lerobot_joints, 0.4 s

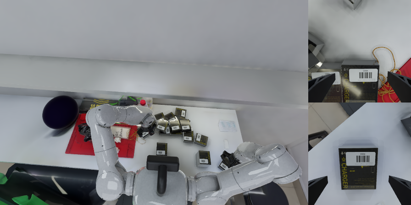R joints -109 50 47 -118 -19 -22 7, 213 -467 88, 0 -1 -100, 61 80 0, 90. L joints 149 72 -124 -102 -34 5 -44, 386 106 81, 1 -1 -100, -65 76 -1, 88. Camera -94 30 1226, 55 3 -84, 8 -100 1
{"right_j1.pos": -109.2, "right_j2.pos": 49.8, "right_j3.pos": 46.8, "right_j4.pos": -118.3, "right_j5.pos": -19.1, "right_j6.pos": -22.3, "right_j7.pos": 6.8, "right_grip.pos": 100, "left_j1.pos": 149.3, "left_j2.pos": 71.5, "left_j3.pos": -124.2, "left_j4.pos": -102.0, "left_j5.pos": -33.6, "left_j6.pos": 4.7, "left_j7.pos": -43.7, "left_grip.pos": 98}

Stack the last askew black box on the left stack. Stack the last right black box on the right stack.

{"right_j1.pos": -112.9, "right_j2.pos": 46.0, "right_j3.pos": 48.9, "right_j4.pos": -116.9, "right_j5.pos": -20.2, "right_j6.pos": -19.5, "right_j7.pos": 8.0, "right_grip.pos": 100, "left_j1.pos": 152.9, "left_j2.pos": 73.5, "left_j3.pos": -123.7, "left_j4.pos": -100.7, "left_j5.pos": -32.5, "left_j6.pos": 5.9, "left_j7.pos": -41.5, "left_grip.pos": 100}
